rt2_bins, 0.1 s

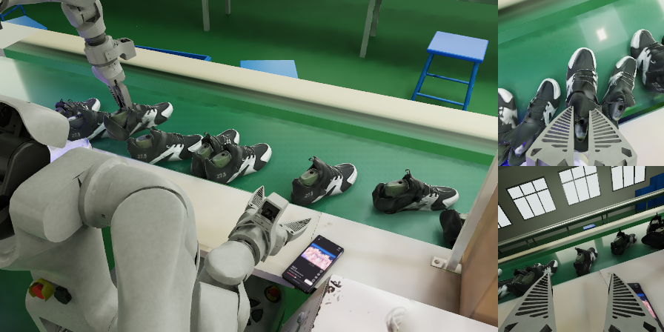R 362 -269 130, 93 -3 -37, -14 -95 -28, 119. L 610 346 106, 16 -6 -99, -36 -93 0, 28. Camera -315 -463 833, 71 30 -64, 38 -92 0

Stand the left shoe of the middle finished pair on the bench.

0 128 128 128 128 128 128 3 125 126 146 128 127 125 230
